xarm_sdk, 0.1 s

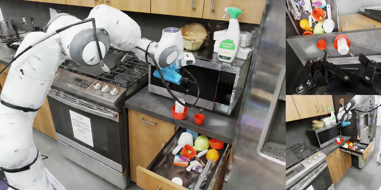R 740 -123 198, 29 -1 -96, 2 100 0, 88. Camera -156 -636 736, 67 56 -48, 64 -77 0
arm.set_servo_cartesian([739.8, -122.7, 197.9, -180.0, 16.9, 178.7])
arm.set_gripper_position(849)

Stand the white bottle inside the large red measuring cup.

arm.set_servo_cartesian([741.2, -121.9, 197.5, -179.9, 16.9, 178.6])
arm.set_gripper_position(850)
